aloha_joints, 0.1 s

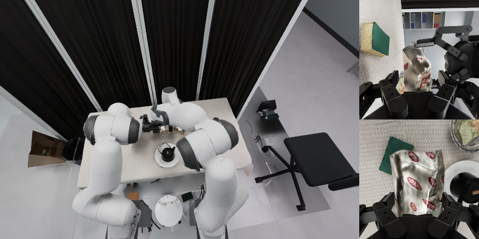R joints 35 20 -13 -117 9 130 61, 520 -18 131, -11 -1 -99, -99 -3 11, 80. L joints -15 41 19 -119 -94 79 24, 512 17 126, -2 -100 -1, -1 -1 100, 72. Camera -81 -47 1133, 55 -3 -84, -2 -100 2
[-0.267, 0.724, 0.329, -2.074, -1.648, 1.376, 0.416, 0.85, 0.617, 0.352, -0.222, -2.041, 0.153, 2.277, 1.060, 0.94]

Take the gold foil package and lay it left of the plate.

[-0.267, 0.716, 0.327, -2.084, -1.663, 1.381, 0.394, 0.45, 0.617, 0.352, -0.222, -2.041, 0.153, 2.277, 1.060, 0.94]
